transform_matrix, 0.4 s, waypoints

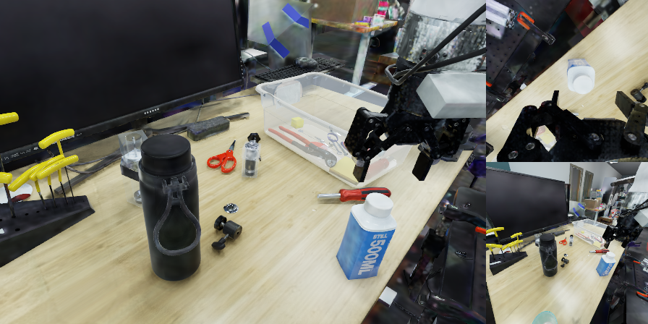R 315 124 189, 2 -1 -100, 75 66 1, 88. Camera 293 561 454, 44 -71 -55, -84 -55 5
matrix: -0.657 0.753 0.017 0.315 0.753 0.658 -0.005 0.124 -0.015 0.009 -1.000 0.189; gripper: 0.088

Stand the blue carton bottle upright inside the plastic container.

matrix: -0.687 0.726 0.007 0.315 0.726 0.687 -0.001 0.125 -0.005 0.004 -1.000 0.099
